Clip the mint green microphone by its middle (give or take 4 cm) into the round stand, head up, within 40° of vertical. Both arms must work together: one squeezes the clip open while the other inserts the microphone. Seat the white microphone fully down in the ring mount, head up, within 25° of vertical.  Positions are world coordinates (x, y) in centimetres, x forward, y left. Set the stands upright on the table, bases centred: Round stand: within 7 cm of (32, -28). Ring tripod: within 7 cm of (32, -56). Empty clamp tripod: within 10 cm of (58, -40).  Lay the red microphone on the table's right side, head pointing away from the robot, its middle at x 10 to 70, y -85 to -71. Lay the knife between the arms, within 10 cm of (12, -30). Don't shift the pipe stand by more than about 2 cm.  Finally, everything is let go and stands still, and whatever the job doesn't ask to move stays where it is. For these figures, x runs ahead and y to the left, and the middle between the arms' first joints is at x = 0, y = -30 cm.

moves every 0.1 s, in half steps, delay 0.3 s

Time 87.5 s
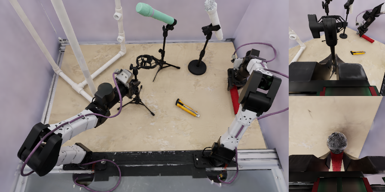C561 R623738394499597523600501500039 L495691376566507575575497434009

R494514474489496502490
R494510480491496502490
R494508482491498502490
R495504486493500503490
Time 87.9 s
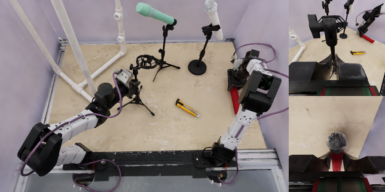C561 R623739393499597522600500501039 L495691376566507575575497434009

R496502491
R497500497
hold
hold
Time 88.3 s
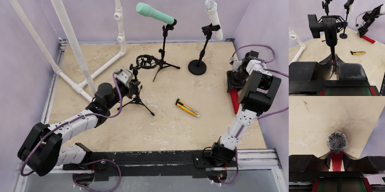C561 R623740391498598519600501502039 L495691376566507575575497434009

hold
R501498504
R501498504
R501498504
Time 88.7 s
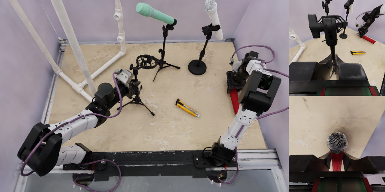C561 R622740390498598518600502502039 L495691376566507575575497434009

R501496504
R501496504
R501496504
R501496502
R501496504
R501496504
R501496502
R501496504502500499529
R501496502502500499529
R501496502502500499528
R501498502
R501498502
R501498502
R501498502
